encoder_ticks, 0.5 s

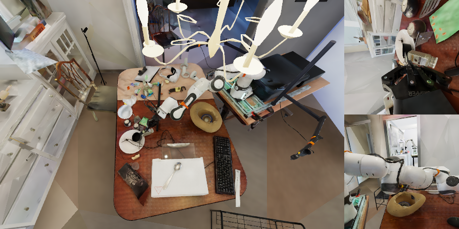R joints -17 100 53 -33 -10 177 -142, 938 -26 102, 84 22 -50, -49 -8 -87, 4. Camera 991 578 1195, -24 -49 -84, -90 43 0
1853,3188,2656,1676,1939,4064,429,4

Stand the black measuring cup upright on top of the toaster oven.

1786,3113,2669,1518,1938,4166,406,0
